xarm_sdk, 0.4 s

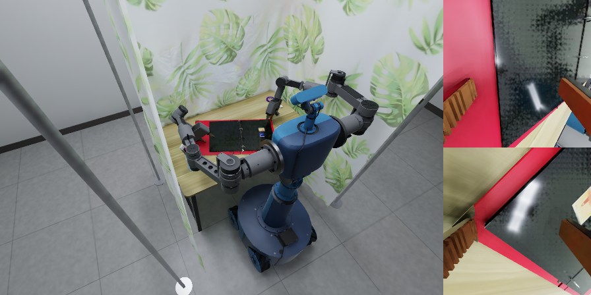R 465 -179 37, -16 33 -93, -41 84 37, 68. L 482 289 41, -14 -65 -75, -31 -69 65, 67. Camera -444 649 1166, 57 -28 -78, -44 -90 0
right.set_servo_cartesian([464.7, -178.7, 37.0, 158.5, 0.2, -154.0])
right.set_gripper_position(850)
left.set_servo_cartesian([481.7, 288.9, 40.9, 138.8, -5.8, -19.1])
left.set_gripper_position(841)

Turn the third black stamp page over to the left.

right.set_servo_cartesian([460.3, -169.3, 38.7, 156.5, 0.4, -156.0])
left.set_servo_cartesian([481.3, 290.4, 39.2, 139.3, -5.9, -18.8])
left.set_gripper_position(850)
